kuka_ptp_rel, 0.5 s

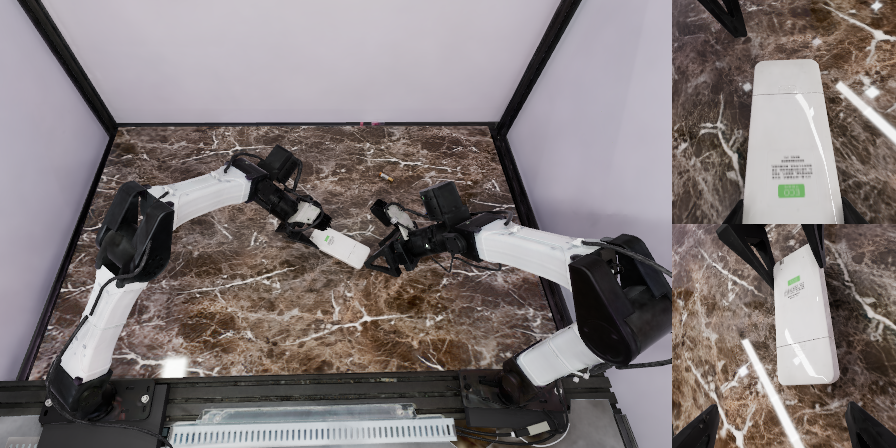R joints 31 90 46 -13 -38 -10, 267 -148 94, 11 75 -66, 77 -48 -42, 77. L joints -39 141 111 -42 47 80, 339 -25 53, -29 -72 -64, -84 51 -20, 54. Camera -114 -30 838, 52 -3 -85, -3 -100 2

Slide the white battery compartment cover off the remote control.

R: PTP_REL {A1 5.68, A2 0.01, A3 -5.46, A4 8.87, A5 10.86, A6 -2.82}
R: GRIP(77.5)
L: PTP_REL {A1 -0.17, A2 3.92, A3 1.70, A4 -0.10, A5 0.01, A6 -0.74}
L: GRIP(37.6)
